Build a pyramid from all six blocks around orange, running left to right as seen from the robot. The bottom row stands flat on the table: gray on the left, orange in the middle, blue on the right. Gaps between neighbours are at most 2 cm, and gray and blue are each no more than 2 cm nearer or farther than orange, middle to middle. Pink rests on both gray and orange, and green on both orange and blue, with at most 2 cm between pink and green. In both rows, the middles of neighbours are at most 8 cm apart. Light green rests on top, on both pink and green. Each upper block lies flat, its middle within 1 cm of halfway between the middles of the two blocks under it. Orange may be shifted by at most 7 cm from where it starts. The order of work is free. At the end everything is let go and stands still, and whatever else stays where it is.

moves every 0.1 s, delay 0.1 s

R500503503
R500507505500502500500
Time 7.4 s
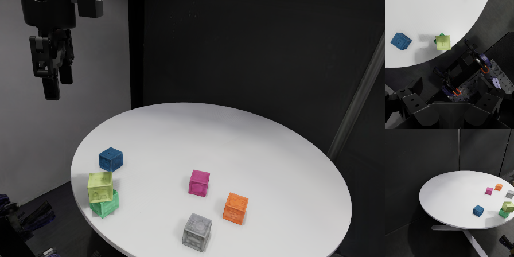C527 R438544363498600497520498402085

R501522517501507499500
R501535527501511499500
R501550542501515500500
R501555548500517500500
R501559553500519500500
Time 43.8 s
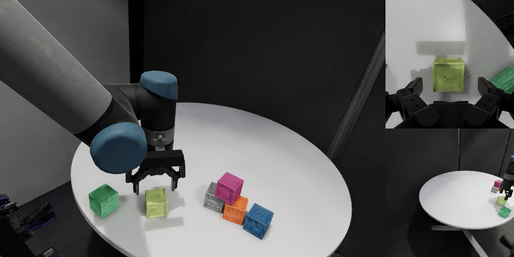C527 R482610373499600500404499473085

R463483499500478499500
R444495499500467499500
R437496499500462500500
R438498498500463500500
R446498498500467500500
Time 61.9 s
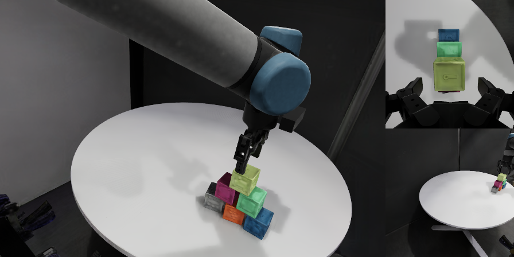C527 R539582374499600500442499418085

R500472500
R500488500
R501492501
R501495501
R501495501
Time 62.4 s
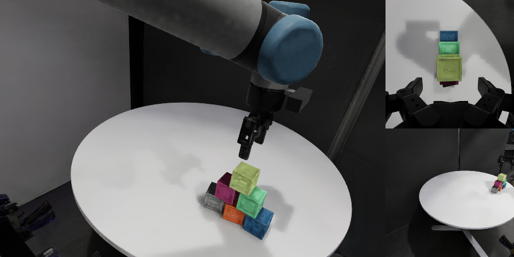C527 R539574374499600500442499418085

R500496500
R500496500
R500497500
R500498501
hold
hold
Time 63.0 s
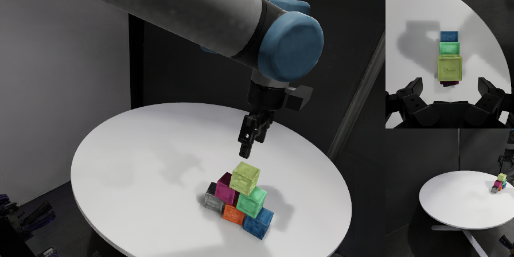C527 R539573374500600500442500418085

hold
hold
hold
hold
hold
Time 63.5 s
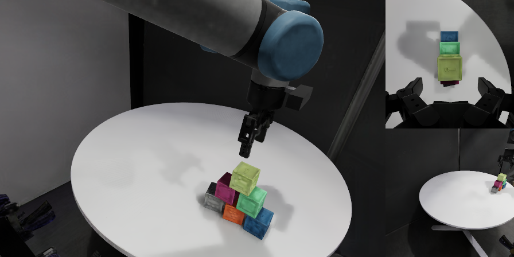C527 R539573374500600500442500418085

hold
hold
hold
hold
hold
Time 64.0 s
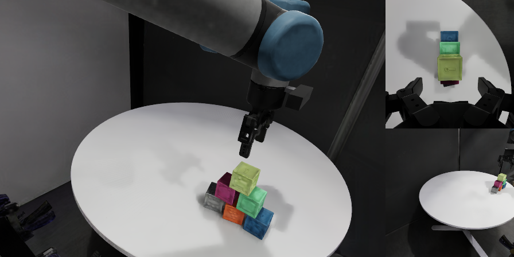C527 R539573374500600500442500418085

done
